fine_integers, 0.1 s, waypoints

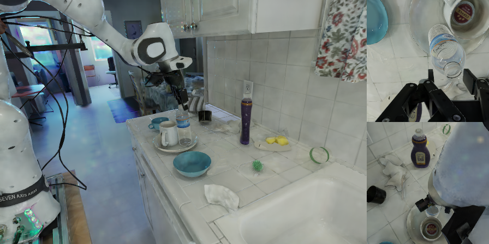R 609 58 198, 23 -4 -97, 17 99 -1, 50. Camera 165 -685 482, 47 80 -38, 85 -53 -7
60856,5769,19793,2397,28919,-375,5010

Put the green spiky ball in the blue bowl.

60246,5591,20347,2510,28846,-363,5046
